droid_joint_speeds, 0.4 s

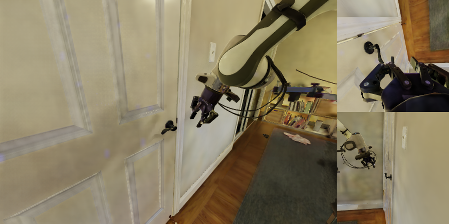R joints 16 19 -13 -123 24 164 -89, 662 32 216, 39 9 -92, -88 33 -34, 51. Camera 395 497 450, 64 -69 -34, -73 -69 1

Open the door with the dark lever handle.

[-0.24, 0.47, 0.32, 0.54, -0.08, 0.15, -0.45, 0.50]
